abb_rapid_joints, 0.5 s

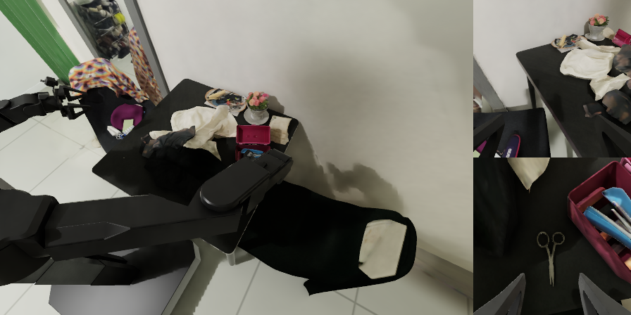R joints -72 48 94 -35 3 69 -43, 481 -450 75, 10 53 -84, 98 -19 0, 54. L joints -8 -57 -5 118 55 -4 -24, 394 281 208, 81 -47 -34, -50 -87 0, 92. Camera 129 -572 805, 46 25 -85, 48 -88 0
T_ROB_R: MoveAbsJ [-71.6,48.3,94.4,-34.7,2.6,69.2,-43.0], vmax, fine, tool0;
T_ROB_R: g_MoveTo 53.8;
T_ROB_L: MoveAbsJ [-7.9,-56.8,-5.2,118.0,55.0,-4.0,-23.8], vmax, fine, tool0;
T_ROB_L: g_MoveTo 92.0;

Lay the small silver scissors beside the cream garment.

T_ROB_R: MoveAbsJ [-69.0,46.5,93.6,-33.6,0.4,67.3,-40.7], vmax, fine, tool0;
T_ROB_R: g_MoveTo 22.0;
T_ROB_L: g_MoveTo 93.2;
